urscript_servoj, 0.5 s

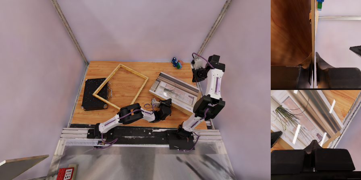R joints -21 99 103 -72 -21 -39, 360 -407 220, 47 19 -86, 38 -93 -1, 0. L joints -75 143 87 39 -57 -98, 272 -251 61, 94 -30 -15, 12 -14 98, 5. Camera -167 14 959, 51 2 -86, 1 -100 -2
servoj([-0.3710, 1.7317, 1.8051, -1.2490, -0.3618, -0.6890]) # right
rq_move(255) # right
servoj([-1.3152, 2.4878, 1.5143, 0.6876, -0.9952, -1.7088]) # left
rq_move(240) # left

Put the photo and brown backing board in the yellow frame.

servoj([-0.3625, 1.6985, 1.8172, -1.2217, -0.3863, -0.6192]) # right
servoj([-1.3342, 2.4718, 1.5099, 0.8189, -1.0422, -1.6593]) # left
rq_move(255) # left
